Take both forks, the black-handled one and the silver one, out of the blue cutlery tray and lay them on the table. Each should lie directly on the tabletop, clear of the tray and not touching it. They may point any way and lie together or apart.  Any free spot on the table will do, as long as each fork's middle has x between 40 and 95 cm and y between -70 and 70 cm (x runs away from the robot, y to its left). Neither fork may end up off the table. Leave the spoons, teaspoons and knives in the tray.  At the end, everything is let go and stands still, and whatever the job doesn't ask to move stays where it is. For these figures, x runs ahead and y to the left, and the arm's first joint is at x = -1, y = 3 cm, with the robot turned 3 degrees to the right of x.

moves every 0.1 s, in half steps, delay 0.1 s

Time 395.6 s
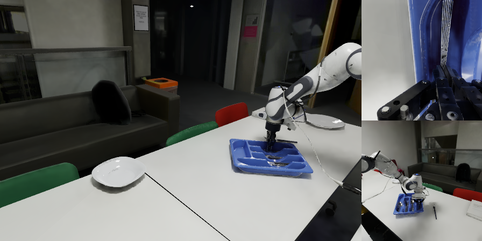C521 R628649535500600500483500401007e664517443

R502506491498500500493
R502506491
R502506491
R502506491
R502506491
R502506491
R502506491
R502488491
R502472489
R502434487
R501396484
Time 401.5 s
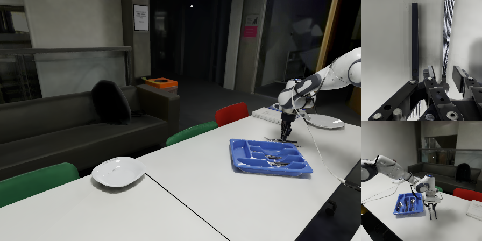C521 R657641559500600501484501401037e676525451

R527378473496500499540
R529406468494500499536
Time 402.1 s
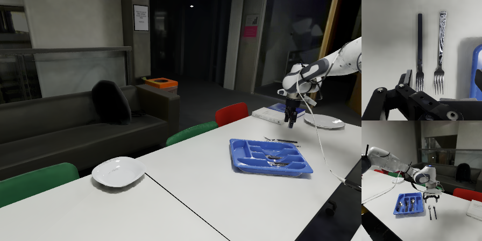C521 R659623559500600502484502401088e677516447

R509488474
R510484478
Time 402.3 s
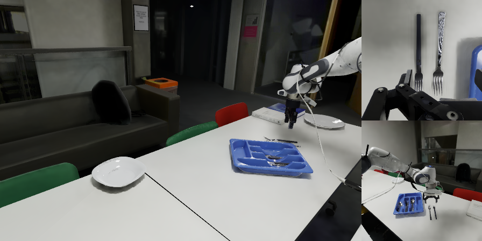C521 R660623558500600501484501401088e677515447

R508484480
R507486484
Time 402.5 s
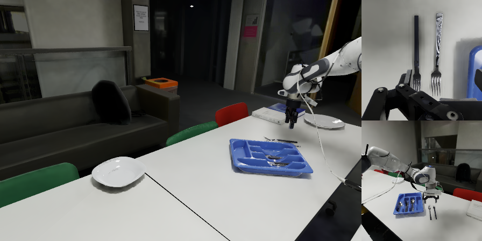C521 R660623557500600500484500401088e678515446

R504490491
R499498496
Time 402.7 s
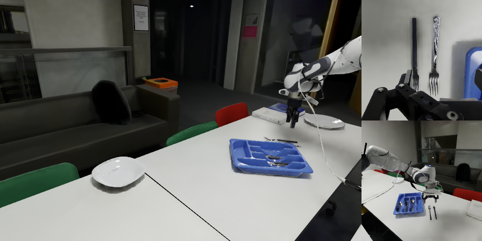C521 R661621556501600499483499401088e678513445

R498502498
R498504502
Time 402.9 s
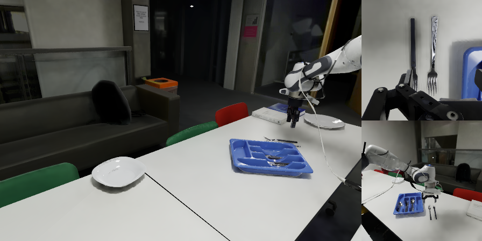C521 R661621555500600499483499401088e678513445

R501504504
R503502506
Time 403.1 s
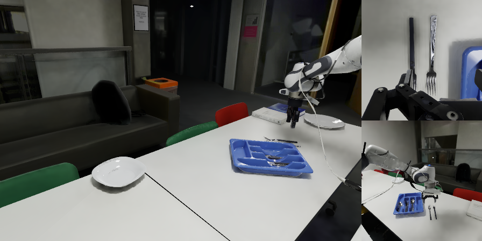C521 R661621555500600499484499401088e678513445

R503502506
R501502506
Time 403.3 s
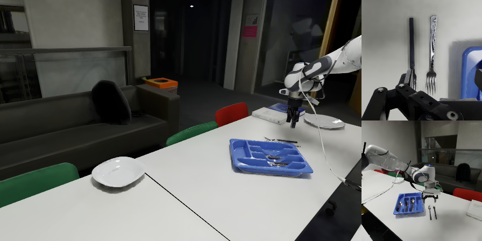C521 R661621555500600499484499401088e678513445

R499502506
R499502506
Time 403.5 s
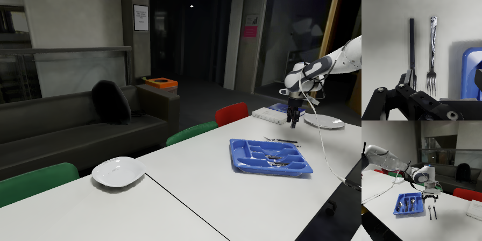C521 R661621555500600499484499401088e678513445

R499502506
R499502506
R499502506
R499502506
R499502506
R499502506
R499502504
R499502504
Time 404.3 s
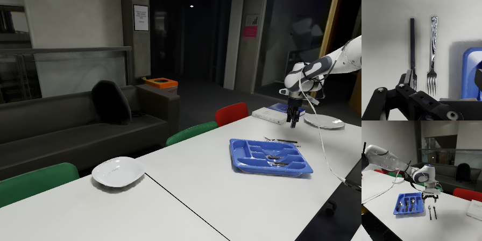C521 R661621555501600499484499401088e678513445

hold
hold
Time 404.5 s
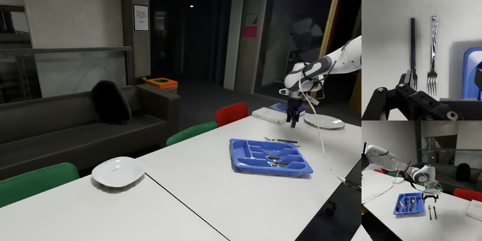C521 R661621556501600499484499401088e678513445

hold
hold
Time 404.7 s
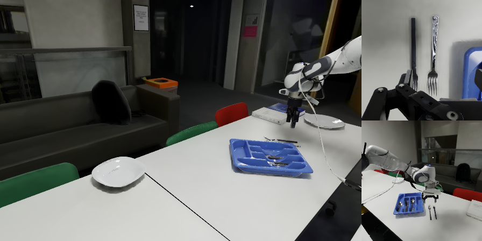C521 R661621556501600499484499401088e678513445

hold
hold
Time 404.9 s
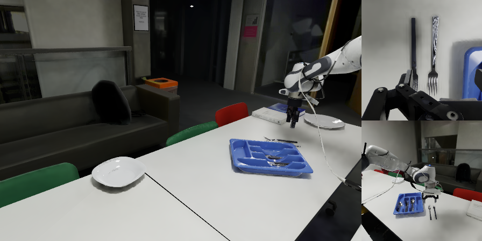C521 R661621556500600499484499401088e678513445

hold
hold
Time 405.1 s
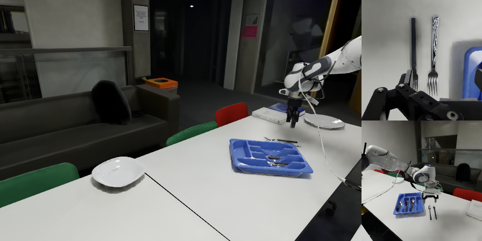C521 R661621556501600499484499401088e678513445

hold
hold
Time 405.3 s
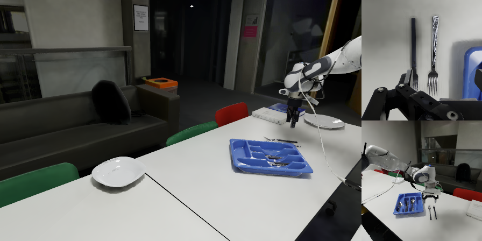C521 R661621556501600499484499401088e678513445

hold
hold
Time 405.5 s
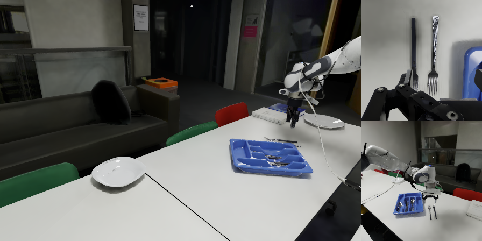C521 R661621556501600499484499401088e678513445

hold
hold
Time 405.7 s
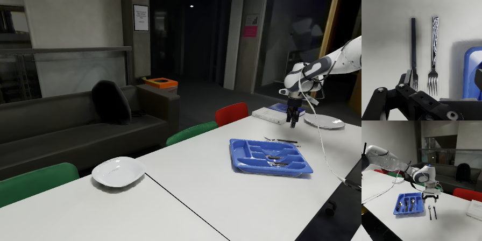C521 R661621556501600499484499401088e678513445

hold
hold
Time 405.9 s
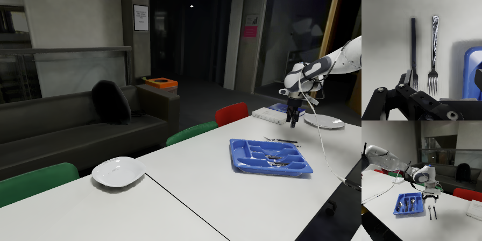C521 R661621556501600499484499401088e678513445

done
